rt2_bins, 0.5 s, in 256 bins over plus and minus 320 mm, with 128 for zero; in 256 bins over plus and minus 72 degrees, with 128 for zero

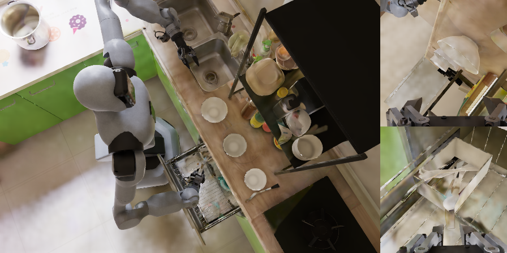R 311 -226 163, 33 52 -79, 85 -53 0, 23. L 335 285 568, 37 -91 -21, 63 41 -66, 85. Camera 222 -351 1873, 3 23 -97, 99 -14 0

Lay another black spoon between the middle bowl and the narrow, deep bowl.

0 130 132 123 128 128 128 187 128 128 128 128 128 128 11
